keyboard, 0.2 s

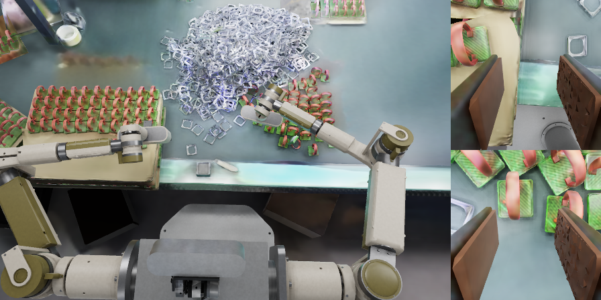R 148 1222 545, 10 94 32, 96 -1 -28, 36. L -254 1087 406, -1 97 26, 100 -1 6, 36. Camera 1313, 0 95 32, 100 0 0

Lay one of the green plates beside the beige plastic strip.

R> a5 f2 w4 L> a1 r1 w1
